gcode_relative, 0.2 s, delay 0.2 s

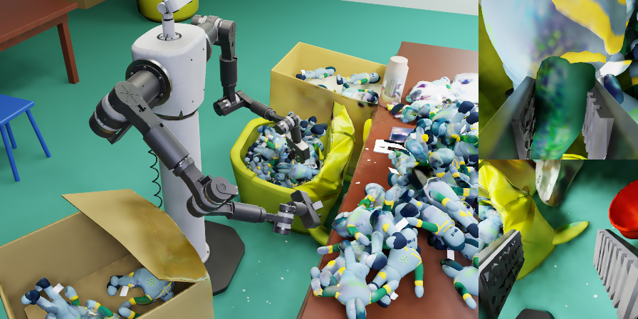R 599 -19 490, 24 77 -59, 60 -59 -53, 46. L 429 454 389, 13 27 -95, -77 64 8, 23. Camera 824 -1538 1767, -28 78 -56, 94 34 0

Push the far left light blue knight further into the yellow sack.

T1 G91 G1 X0.0 Y0.0 Z0.0 A0.0 B0.0 C0.0 S44.0
T2 G91 G1 X0.9 Y0.7 Z-0.8 A-0.6 B0.0 C-1.0 S0.0
